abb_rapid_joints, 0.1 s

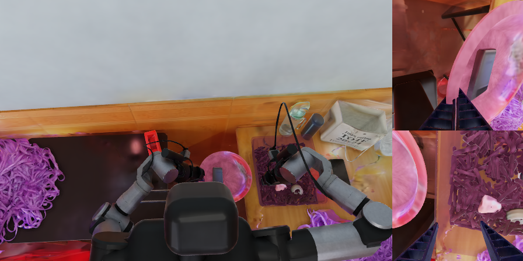R joints -19 -92 27 -123 -83 67 -59, 271 -339 145, 11 11 -99, 13 -99 -10, 65. L joints -32 20 -33 -101 51 80 37, 313 -56 81, 5 -56 -83, 7 -82 56, 4. Camera -15 -10 1331, 42 -2 -91, -5 -100 0
T_ROB_R: MoveAbsJ [-18.8,-91.8,27.0,-122.6,-83.4,66.5,-59.3], vmax, fine, tool0;
T_ROB_R: g_MoveTo 64.6;
T_ROB_L: MoveAbsJ [-31.8,19.7,-33.1,-100.9,50.6,79.8,37.0], vmax, fine, tool0;
T_ROB_L: g_MoveTo 4.1;

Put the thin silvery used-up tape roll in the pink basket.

T_ROB_R: MoveAbsJ [-12.4,-98.7,25.5,-122.2,-86.2,59.1,-64.1], vmax, fine, tool0;
T_ROB_R: g_MoveTo 65.5;
T_ROB_L: g_MoveTo 0.0;
